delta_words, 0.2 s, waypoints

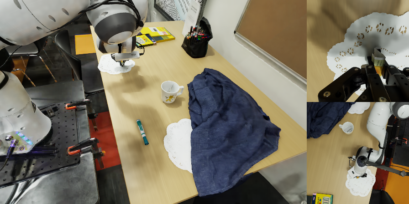R -154 629 936, -11 95 31, -94 0 -33, 17. Camera 650, 6 72 69, 100 -8 0

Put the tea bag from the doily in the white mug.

R right 9 up 18 near 16 tipnear 1 close 17
